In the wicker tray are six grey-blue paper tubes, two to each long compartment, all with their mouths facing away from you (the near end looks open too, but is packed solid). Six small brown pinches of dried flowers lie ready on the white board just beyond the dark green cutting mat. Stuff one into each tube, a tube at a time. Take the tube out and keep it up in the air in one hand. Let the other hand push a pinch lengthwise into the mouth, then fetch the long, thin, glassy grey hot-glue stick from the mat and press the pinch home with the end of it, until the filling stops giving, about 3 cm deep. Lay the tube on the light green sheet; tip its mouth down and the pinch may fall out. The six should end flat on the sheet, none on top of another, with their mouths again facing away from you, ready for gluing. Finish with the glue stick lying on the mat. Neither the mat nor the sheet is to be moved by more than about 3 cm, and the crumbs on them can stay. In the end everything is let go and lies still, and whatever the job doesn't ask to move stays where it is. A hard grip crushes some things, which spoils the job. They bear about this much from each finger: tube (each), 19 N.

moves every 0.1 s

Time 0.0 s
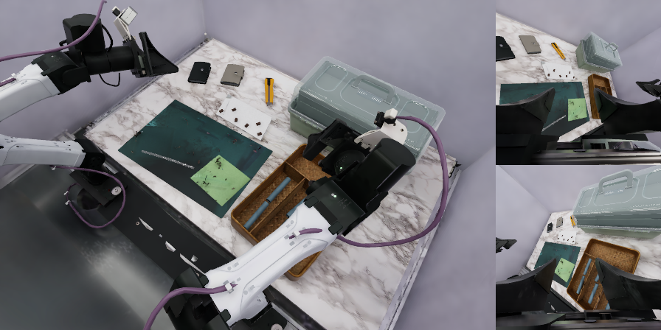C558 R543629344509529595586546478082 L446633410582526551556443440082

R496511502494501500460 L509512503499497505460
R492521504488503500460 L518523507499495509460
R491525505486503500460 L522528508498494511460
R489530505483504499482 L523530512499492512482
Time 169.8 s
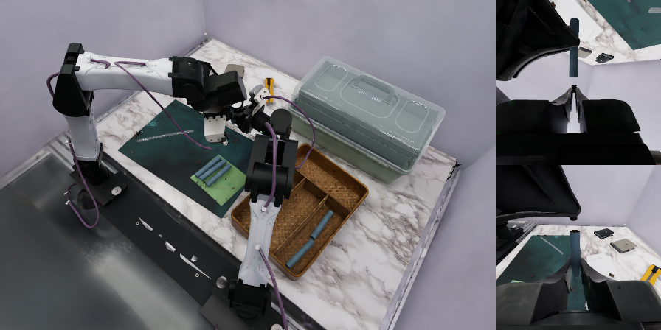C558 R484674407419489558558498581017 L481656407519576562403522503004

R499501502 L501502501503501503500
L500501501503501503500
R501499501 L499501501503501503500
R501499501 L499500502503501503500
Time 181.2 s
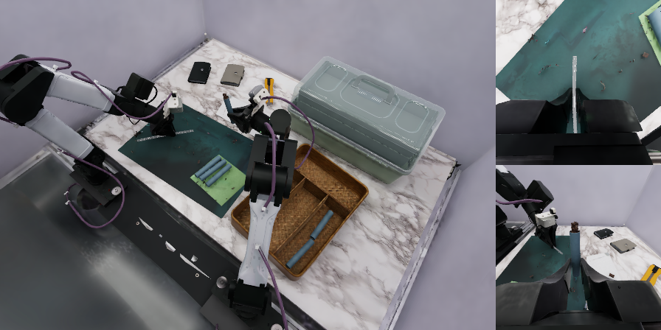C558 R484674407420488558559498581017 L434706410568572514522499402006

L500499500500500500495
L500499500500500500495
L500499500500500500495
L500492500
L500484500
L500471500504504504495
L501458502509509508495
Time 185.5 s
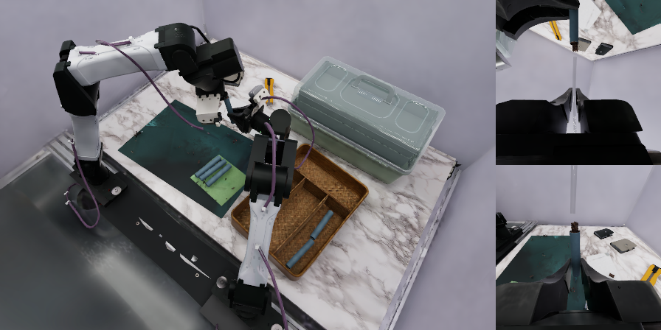C558 R484674407420488558559498581017 L478640410517579559402518504006

L498493500507499499495
L497491500507499499495
L497490500507499499495
L496489500507499499495
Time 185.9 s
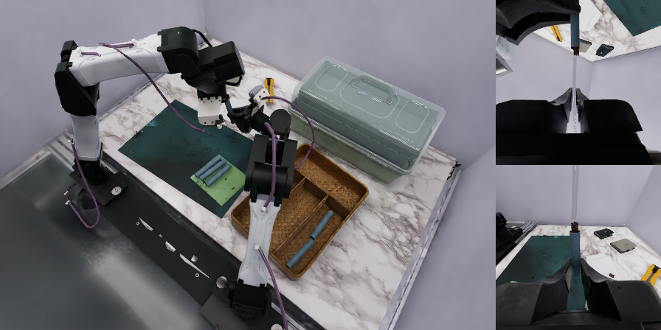C558 R484674407420488558559498581017 L479642409517579559402518504006

L495488501507499499495
L495488501507499499495
L494487501507499499495
L494486501507499499495
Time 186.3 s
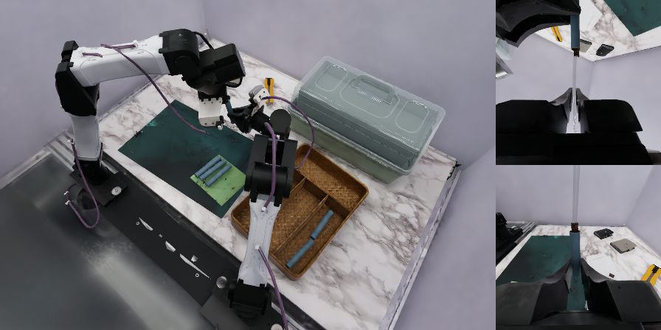C558 R484674407420488558559498581017 L479643409517578560402518504006

L494485501506499499495
L494486501505499498495
L495489502503499498495
L497495501
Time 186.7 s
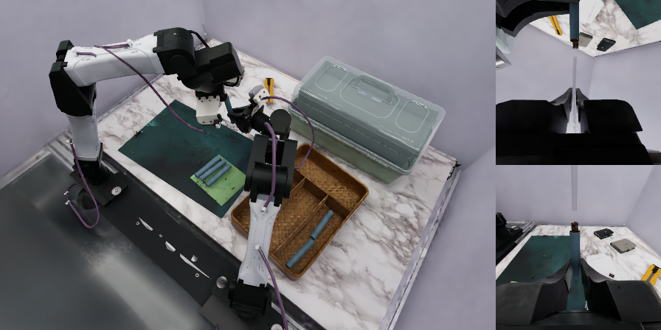C558 R484674407420488558559498581017 L478638409518575564402519505006

L499500501
L501504500
L501504500
L502504500
L502504500
L502503500
L502503500
L502503500
L501503500
L501503500
L501503500
L501503500
L501503500
L501503500
L501503500
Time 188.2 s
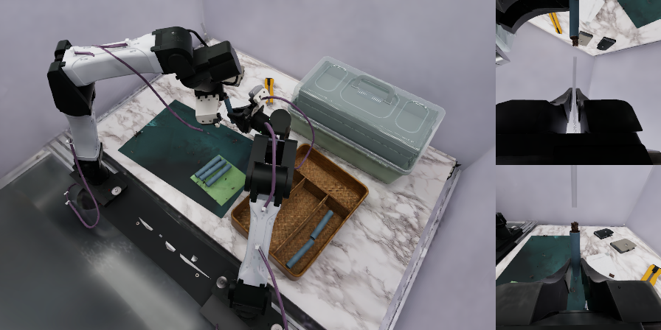C558 R484674407420488558559498581017 L478638410518575564402520505006

L501503500
L501506500
L501508499
L501510499
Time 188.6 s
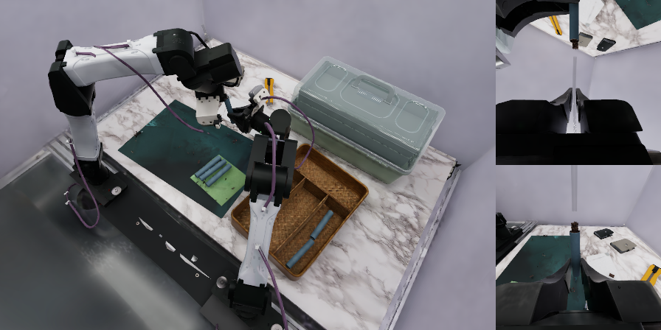C558 R484674407420488558559498581017 L478640409518575563402519505006

L501509499
L502508499
L502507499
L501503499
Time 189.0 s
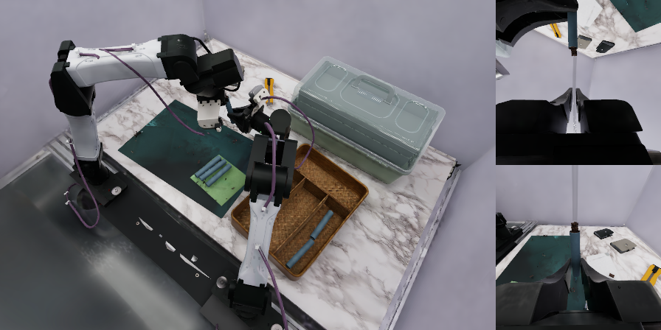C558 R484674407420488558559498581017 L478643410517576563402518505006

hold
L500498499
L500498499
L499498499
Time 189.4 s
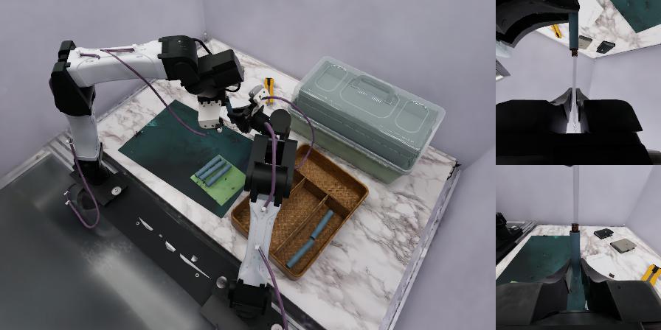C558 R484674407420488558559498581017 L479643410517575563402518505006

L499498499
L499498499
L499498499
L499498499
L499498499
L499498499
L499497499
L499497500
L499497500
L499497500
L499497500
L499497500
L499497500
L499497500
L499497500
L499498500
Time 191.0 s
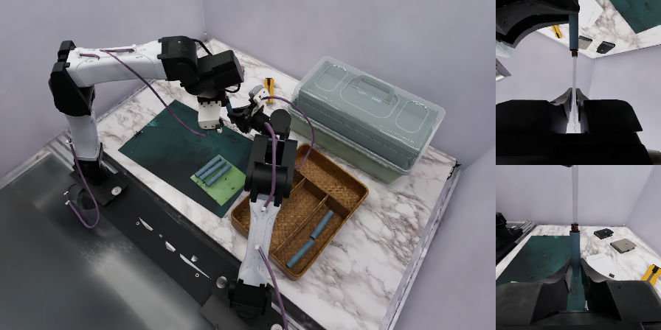C558 R484674407420488558559498581017 L479643409518575563402519505006

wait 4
L500501500
L501501499
L501503499
L502505499
L502507499
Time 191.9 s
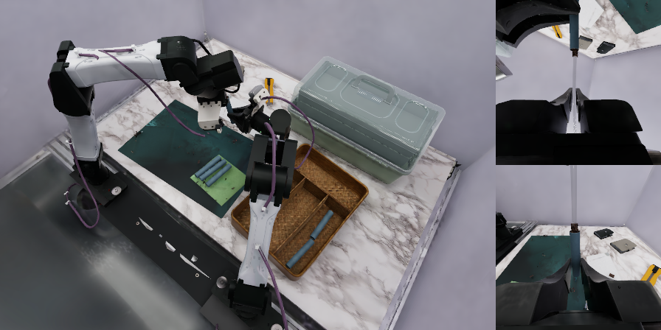C558 R484674407420488558559498581017 L479643409518575563402519505006

L503509499
L504509499
L504509499
L504507500
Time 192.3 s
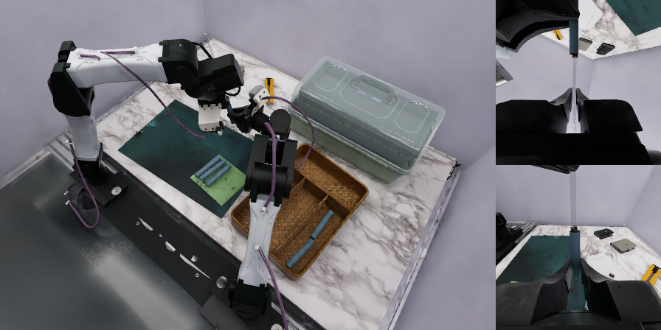C558 R484674407420488558559498581017 L479645408518576563402519505006

L503505500
L503504501
L502503501
L502503501
L502503501
